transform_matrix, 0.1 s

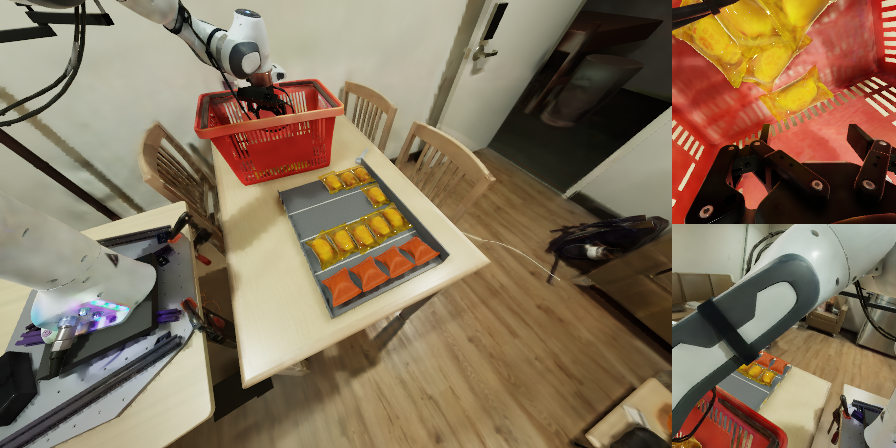R 552 471 148, -2 21 -98, -82 55 13, 87. Camera 385 -421 575, 29 53 -80, 88 -48 -1
matrix: -0.567 -0.823 -0.017 0.552 -0.808 0.552 0.206 0.471 -0.160 0.131 -0.978 0.148; gripper: 0.087

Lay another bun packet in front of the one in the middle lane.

matrix: -0.566 -0.824 -0.019 0.559 -0.811 0.553 0.191 0.472 -0.147 0.124 -0.981 0.143; gripper: 0.047
